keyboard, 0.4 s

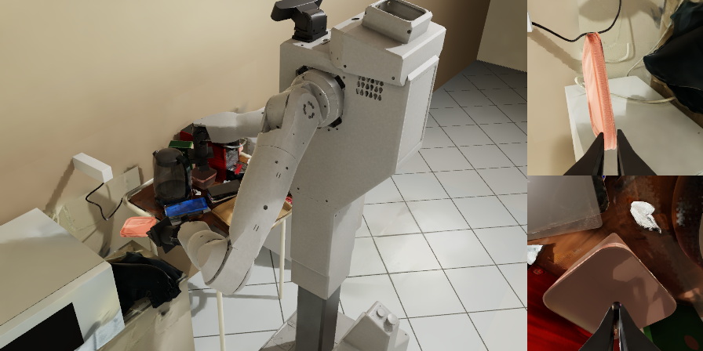R -264 1247 1873, -5 99 16, -98 -1 -22, 4. L -378 1161 1352, -74 41 53, 33 91 -23, 10. Base. Head -12 65. Camera 1337, 0 56 83, 100 0 0

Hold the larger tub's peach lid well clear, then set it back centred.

R> d3 f42 w4 x4 L> x10
